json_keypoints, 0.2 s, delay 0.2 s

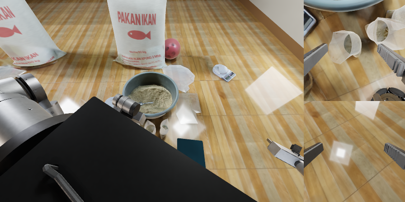R 655 -390 267, 73 2 -68, -1 -100 -4, 92. L 367 323 232, 21 3 -98, 16 -99 0, 76. Base. Head 34 54. Camera 133 33 954, 47 33 -82, 56 -83 -1
{"right": {"points": [566.9, -392.6, 349.2, 655.1, -334.2, 269.4, 654.3, -446.2, 265.3]}, "left": {"points": [341.7, 318.9, 348.9, 374.8, 275.4, 231.8, 359.0, 370.2, 231.6]}, "base": [0.0, 0.0, 0.000], "head": [0.600, 0.948]}

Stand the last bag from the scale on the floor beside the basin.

{"right": {"points": [567.1, -392.6, 349.6, 655.2, -334.2, 269.8, 654.3, -446.2, 265.5]}, "left": {"points": [342.1, 318.9, 355.5, 374.9, 275.5, 238.2, 359.3, 370.3, 238.1]}, "base": [0.0, 0.0, 0.001]}
